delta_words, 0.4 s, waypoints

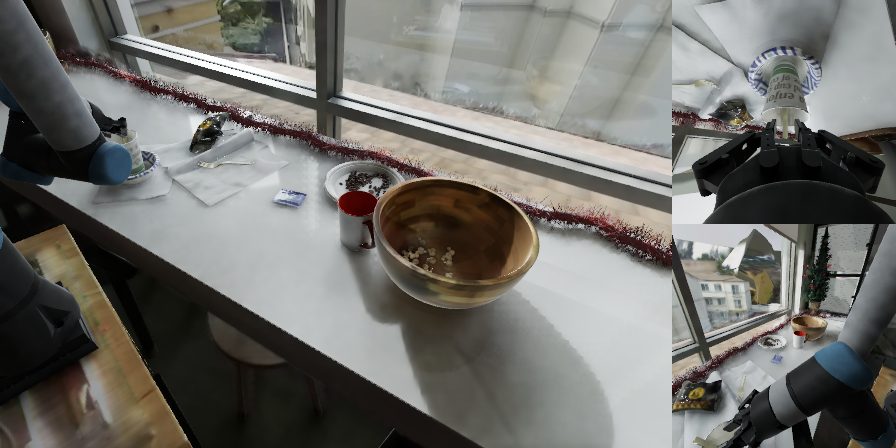R -547 445 821, -7 67 74, -100 0 -9, 30. Camera 587, 1 67 74, 100 -2 0

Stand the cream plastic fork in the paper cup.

R right 61 up 40 near 6 tipnear 10 cw 11 tipleft 8 open 1
